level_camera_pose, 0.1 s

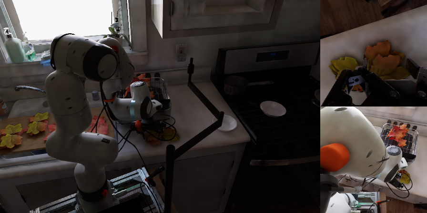R -36 907 898, 17 99 0, -98 17 11, 77. Camera 936, 0 61 79, 100 -1 0
R491727474517599500402517511077

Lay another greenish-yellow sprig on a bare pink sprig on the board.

R492727475518598499402518512077
